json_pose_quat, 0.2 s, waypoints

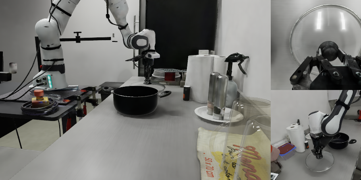R 513 293 93, -2 4 -100, -1 100 4, 47. Camera 710 -1115 388, -19 95 -24, 98 20 0
{"arm": {"position": [0.513, 0.293, 0.093], "rotation": [0.010, 0.005, -1.000, -0.018], "gripper": 0.047}}

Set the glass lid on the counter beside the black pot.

{"arm": {"position": [0.525, 0.294, 0.068], "rotation": [0.000, -0.003, -1.000, 0.006], "gripper": 0.007}}
